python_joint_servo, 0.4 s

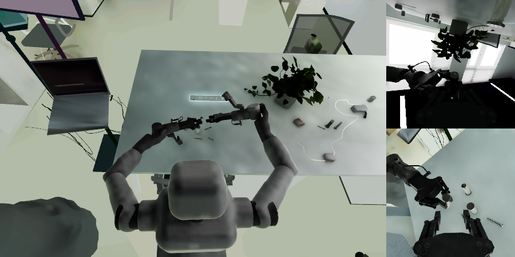R joints 64 41 -55 -65 54 45 56, 557 -108 202, 20 85 -49, 80 -43 -42, 43. L joints -51 28 59 -70 119 -10 36, 558 -54 176, 33 -94 -12, 91 35 -22, 13. Camera -140 32 1151, 55 -4 -83, -3 -100 3
right.servo_j([1.111, 0.707, -0.958, -1.140, 0.940, 0.792, 0.984])
right.gripper.move(0.043)
left.servo_j([-0.886, 0.487, 1.037, -1.217, 2.081, -0.179, 0.623])
left.gripper.move(0.013)

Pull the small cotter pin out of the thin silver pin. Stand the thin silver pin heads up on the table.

right.servo_j([1.149, 0.637, -0.968, -1.080, 0.947, 0.829, 0.987])
right.gripper.move(0.044)
left.servo_j([-0.890, 0.488, 1.039, -1.217, 2.081, -0.184, 0.622])
left.gripper.move(0.000)
